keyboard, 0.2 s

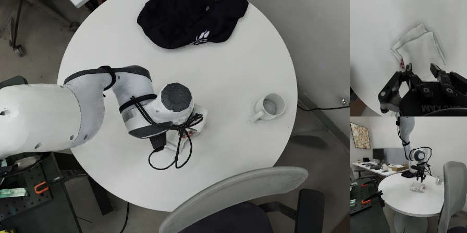R 4 974 157, -1 100 0, -40 0 92, 50. Camera 1065, 0 99 17, 100 0 0

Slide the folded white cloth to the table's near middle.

> f21 w1 x1
